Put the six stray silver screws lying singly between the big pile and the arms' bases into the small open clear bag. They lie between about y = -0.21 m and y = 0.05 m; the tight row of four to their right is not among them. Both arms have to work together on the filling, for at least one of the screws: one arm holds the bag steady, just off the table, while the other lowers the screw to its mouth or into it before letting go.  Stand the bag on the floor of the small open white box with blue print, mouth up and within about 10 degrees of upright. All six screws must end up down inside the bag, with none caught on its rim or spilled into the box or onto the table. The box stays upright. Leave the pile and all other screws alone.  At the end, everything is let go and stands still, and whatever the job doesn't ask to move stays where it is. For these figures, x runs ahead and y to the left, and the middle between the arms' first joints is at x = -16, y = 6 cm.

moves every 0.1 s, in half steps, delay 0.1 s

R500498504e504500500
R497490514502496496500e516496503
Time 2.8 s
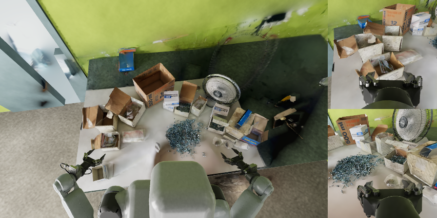C563 R613791318468558575593504536090e580769195 L392789317533558574592498461090e419766193

R490478529503490492500e536492507
R483466543505484488500e555486512
R474458554505478484500e573480520
R463452561506474480500e586472525
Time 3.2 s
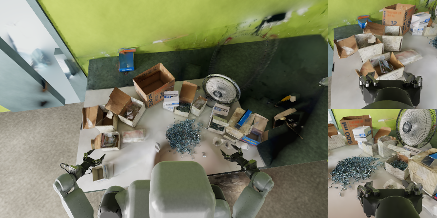C563 R611786325466558574590498543090e587767197 L392789317533558574592498461090e419766193

R451446568506468478500e598462532
R439446569506464476500e607450540
R427448569506462474500e613438549
R411454561504460474500e614426557
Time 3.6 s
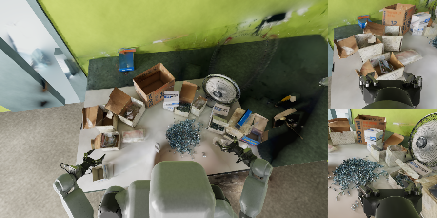C563 R601776338460560569578483560090e605759203 L392789317533558574592498461090e419766193

R400464550502458474500e613414567
R393474536500456472500e609402575
R388488521496454472500e600388584
R387502507494454471500e591376593
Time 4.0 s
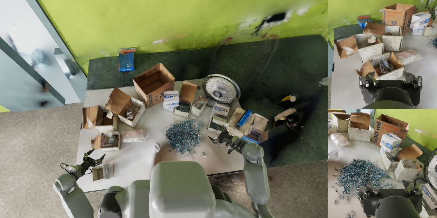C563 R581769348453567558554471579090e626742216 L392789317533558574592498461090e419766193

R394516494492456469500e577368598
R402530476488458469500e560360603
R415542461486460469500e542356606
R434550451486462467500e524354606
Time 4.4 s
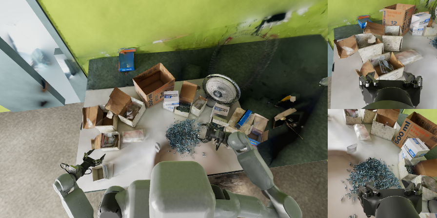C563 R560772346452579540524468592090e639717235 L392789317533558574592498461090e419766193

R450558440485464467500e506354605
R467564433482468469500e488358603
R491560433483474467500e473362596
R509554436485476467500e459370591
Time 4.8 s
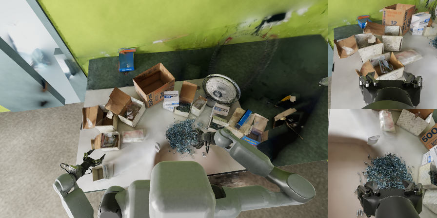C563 R551784334463590521497476597090e640690254 L392789317533558574592498461090e419766193

R521552433484478469500e449380584
R535548436484482469500e442390576
R542538445486486469500e437402567
R546530453488488473500e435416559
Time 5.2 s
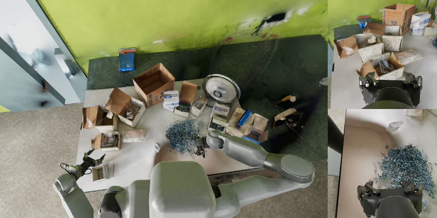C563 R555793323480598508481488598090e631668269 L392789317533558574592498461090e419766193

R547524458490490475500e438428547
R545518465494494477500e445442538
R538512475495496482500e454454529
R530508480495496488500e464468519
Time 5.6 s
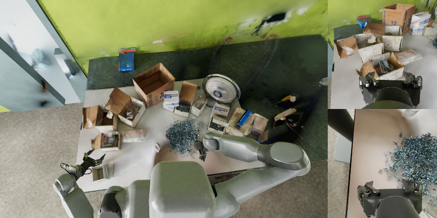C563 R563797315495600502475497597090e621655278 L392789317533558574592498461090e419766193

R519504489497498492500e479480510
R508502495e490490503
hold
hold
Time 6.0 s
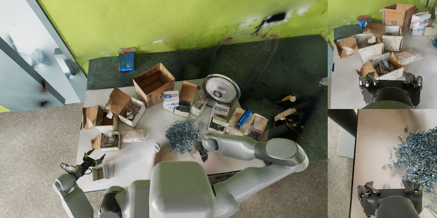C563 R567798314500600500474500596090e616651281 L392789317533558574592498461090e418766193

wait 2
Le496498500
L496498502500504504500e488494499
L492494503500508506500e472488500
L488492505497510510500e458480501
L486490505495514512500e446472502
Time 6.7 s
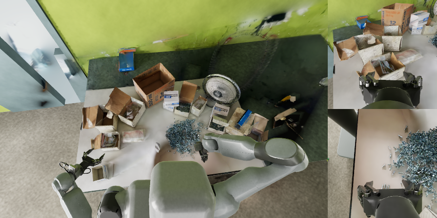C563 R567798313500600500474500597090e616651281 L391788318534559573590501457090e415764193

L485486509497518514500e435464505
L483486513497520516500e427454508
L483484515494524520500e419446514
L485482519492528521500e410436523
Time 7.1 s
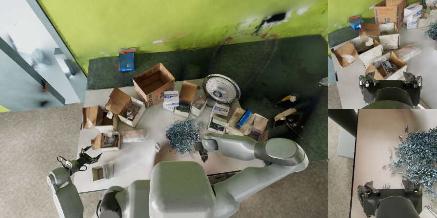C563 R567798313500600500474500597090e616651281 L388785321536565567583510446090e401756195

L488478523492530521500e407428531
L492480527492532521500e409418539
L498480532490536521500e410412549
L503480534490538521500e415406564
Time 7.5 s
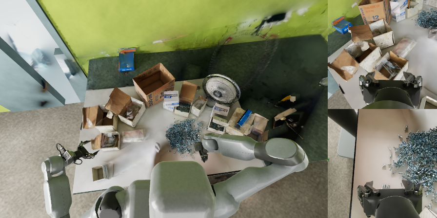C563 R567798313500600500474500597090e616651281 L386779326539574555566519428090e383741202

L513480539490540523500e422400574
L523484542488540523500e429396587
L533486545488544521500e440394602
L543490545486546521500e453396613
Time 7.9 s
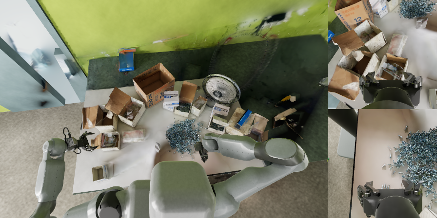C563 R567798313500600500474500597090e616651281 L390775335540583538539522410090e367720219

L553496546486546521500e468398624
L565502545487546519500e484402631
L573508542485548517500e499410638
L585512539485548515500e517418646
